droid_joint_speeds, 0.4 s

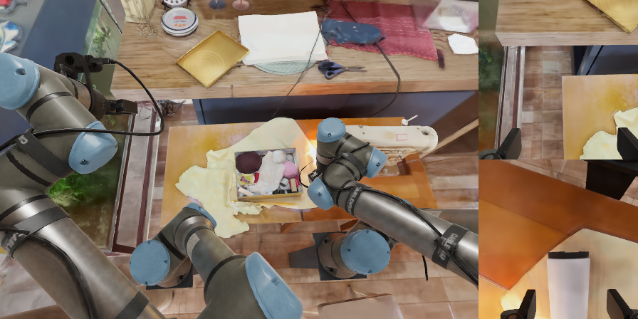R joints -52 -72 -142 -72 87 196, 256 -289 62, -22 -22 -95, -39 91 -12, 68. L joints -46 -53 -110 -86 72 41, 371 359 410, 47 -1 -88, -2 -100 1, 88. Camera -23 42 940, 41 0 -91, -5 -100 -2

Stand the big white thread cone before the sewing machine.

[-0.01, -0.12, -0.17, 0.30, -0.01, -0.02, 0.68, 0.00, 0.00, 0.00, 0.00, 0.00, 0.00, 0.00]
